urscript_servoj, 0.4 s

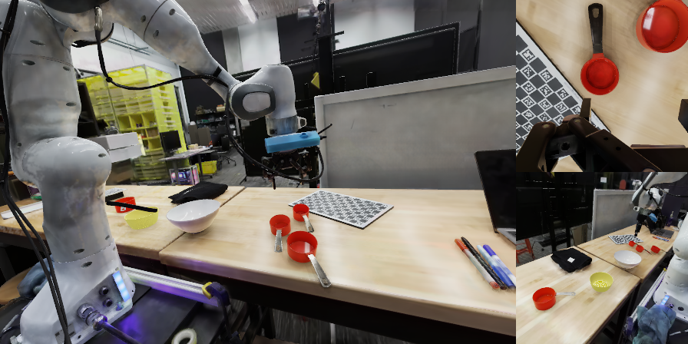R joints -8 4 -38 -132 14 139 -81, 387 -373 123, 14 3 -99, -40 92 -3, 83. Camera -275 -558 339, 90 38 -23, 36 -92 -13
servoj([-0.1445, 0.0738, -0.6639, -2.3038, 0.2511, 2.4291, -1.4097])
rq_move(17)

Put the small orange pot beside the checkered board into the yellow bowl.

servoj([-0.2006, 0.2067, -0.6476, -2.1723, 0.3774, 2.3537, -1.5837])
rq_move(18)
